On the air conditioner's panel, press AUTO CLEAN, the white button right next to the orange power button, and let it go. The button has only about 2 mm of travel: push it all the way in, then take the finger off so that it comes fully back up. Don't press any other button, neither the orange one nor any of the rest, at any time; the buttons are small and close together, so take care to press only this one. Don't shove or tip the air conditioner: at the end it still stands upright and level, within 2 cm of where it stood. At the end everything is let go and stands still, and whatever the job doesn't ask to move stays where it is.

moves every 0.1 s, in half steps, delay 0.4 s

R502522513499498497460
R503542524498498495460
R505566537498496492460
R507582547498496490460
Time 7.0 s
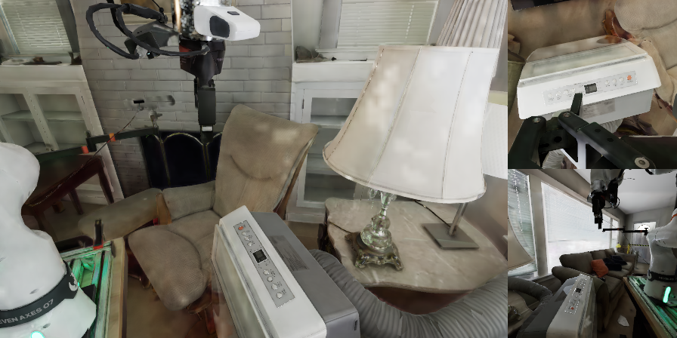C528 R476543370489598514480484597083e369474322

R508588549498496490460
R508590549498496490460
R508588549501498489460
R508586549501498489467
R506586548501498489477
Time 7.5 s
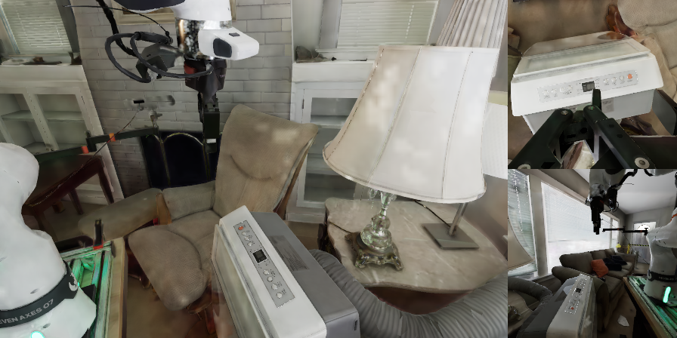C528 R476552374492599512476487596046e370474323

R506588548501498489487
R508588549501498489500
R508588549500498491500
R509590548500498491500
R509590548500500491500
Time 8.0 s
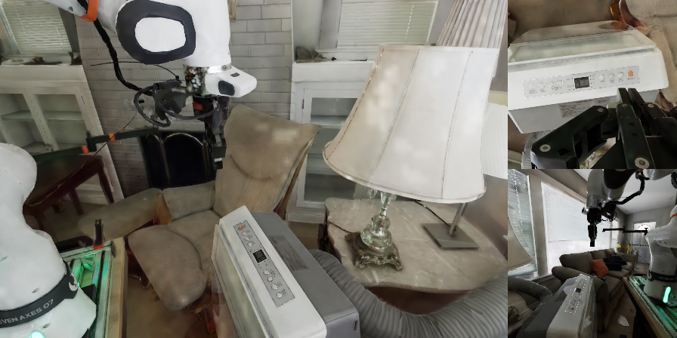C528 R478570383499599510471490595000e375472326

R510592546500500491500
R510592544500498491500
R512592545498498490500
R514592542498498490500
R515594540498496490500
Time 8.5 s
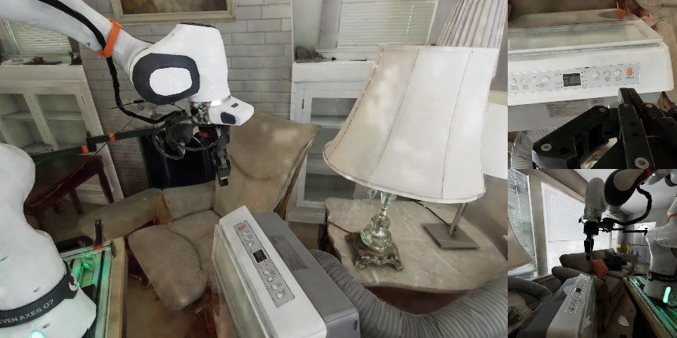C528 R479585391504599509467493594000e383470330

R517594536497496489500
R517596532497496489500
R518598530497496489500
R520594526498496490500
R517572518499498493500
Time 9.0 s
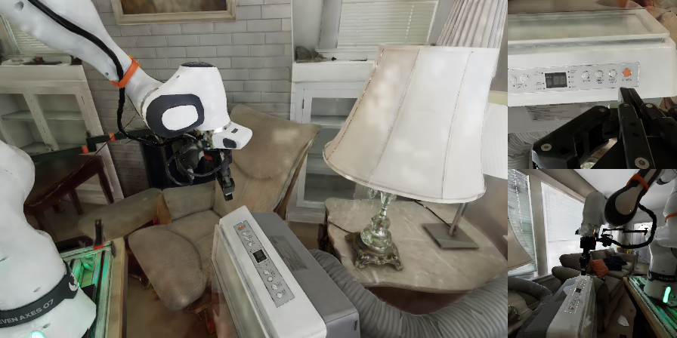C528 R481602398510599509464495593000e396470338

R518560517
R521548516500500496500
R523542517
R523538512
R519532510502502496500
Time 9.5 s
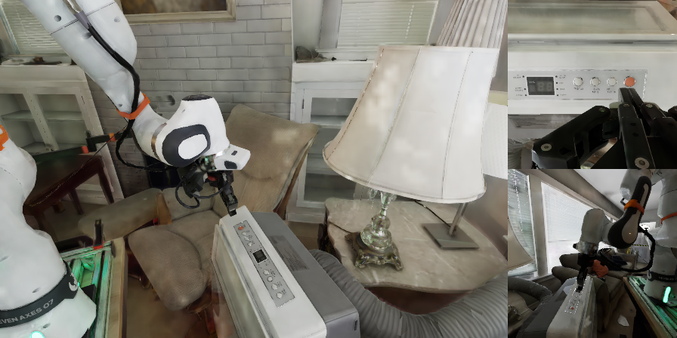C528 R482618403515599508461499592000e411473346

R517528511
R517522511
R515520510
R515520510
R515520510
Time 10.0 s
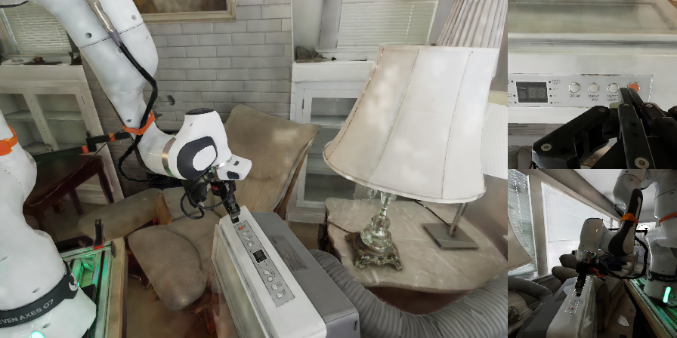C528 R483626404517598508460500592000e421476350

R513514509
R512508507
R512502507
R511500506
R511498506
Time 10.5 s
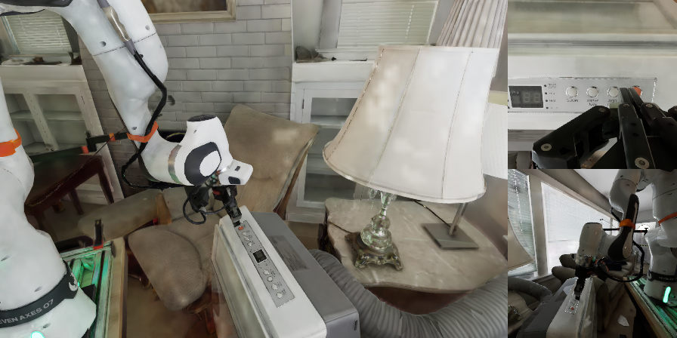C528 R484629405517598508461500592000e424478351

R510498503
R510500503
R505500503
hold
hold
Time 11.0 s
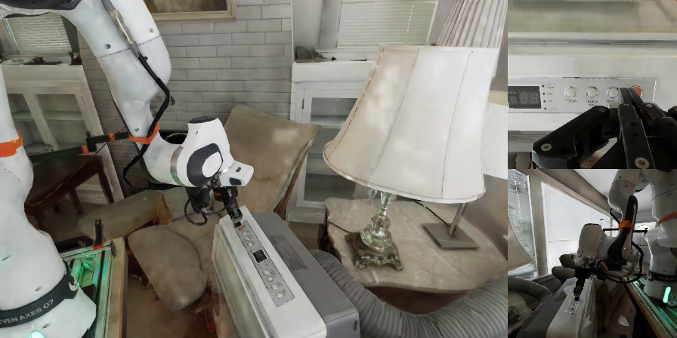C528 R485630405517598508461500592000e425478352

hold
hold
hold
R506514497
R512524495
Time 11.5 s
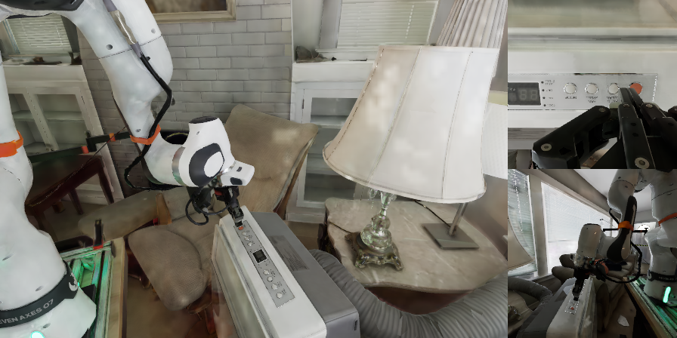C528 R485630406518598508461500592000e426479353

R514532494
R514534496
R512530499
R511526501
R508520502
R508516502
R505512503
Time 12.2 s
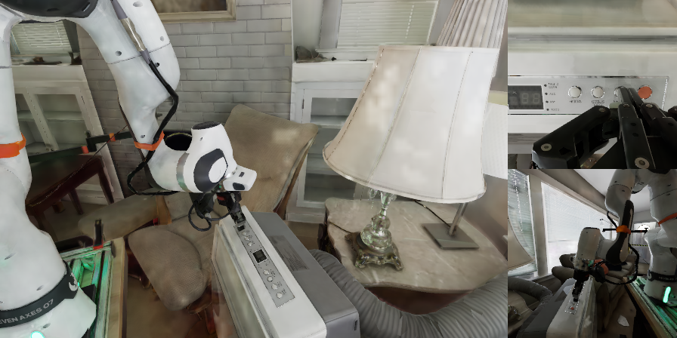C528 R487634404518598508461500592000e429481354

R504510502
R503508504
R503506504
R503506504
R501506503
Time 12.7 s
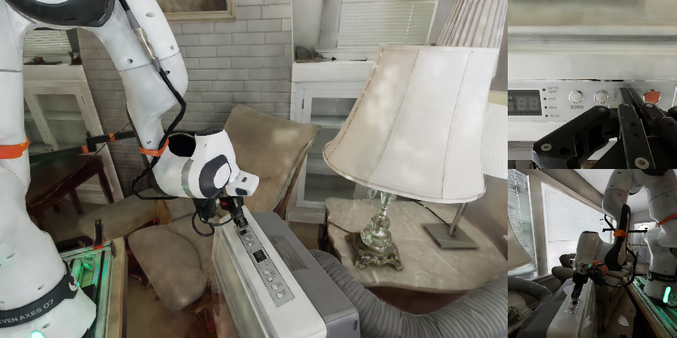C528 R488637404518598508461500592000e432483357

R502506501
R502506501
R502506501
R502506501
R502506501
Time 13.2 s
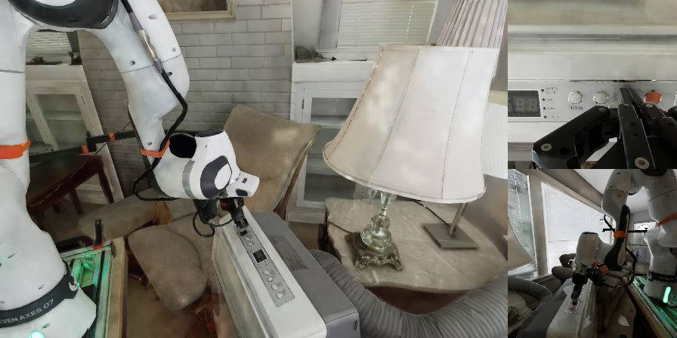C528 R489638404518598508461500592000e432483357

R502506501
R502506501
R502506501
R502506501
R497490501
R496476500
R492444498500500500540
R489412494500500500540
R489380487498498499540
R485360476494498499540
R478364468491498500540
R473376465491496500540
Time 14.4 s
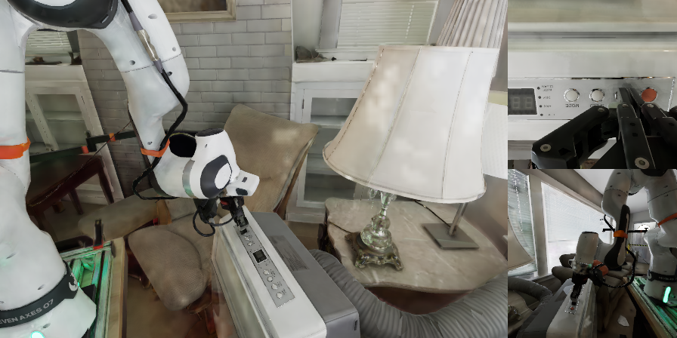C528 R489636407518598510462497592011e430482355

R470404463493496501540
R469428465495496502535
R470456466494498503526
R473476470494498503517
R473486474494498503508
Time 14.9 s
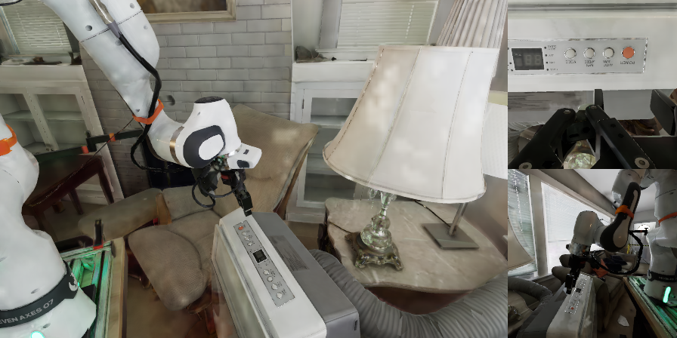C528 R491615408520598510462498592057e417474348

R475490475495496504500
R476490476495498504500
R478490477495498504500
R481488481
R487488486
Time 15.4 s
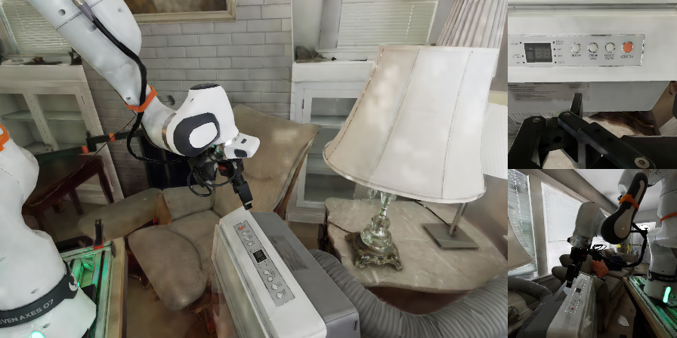C528 R490611407520597510462499592083e410472346

R493490492
R497496496
hold
R502504501
R503504504
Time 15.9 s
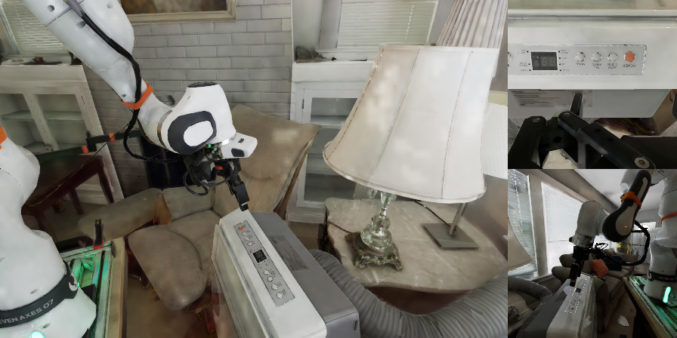C528 R488610404518598508461500592083e408472345

R503504504
R503504504
R503504504
R503504504
R503504504
R503504504
R503504504
R504502505
R504502505
R504500505
R504500505
R504500505
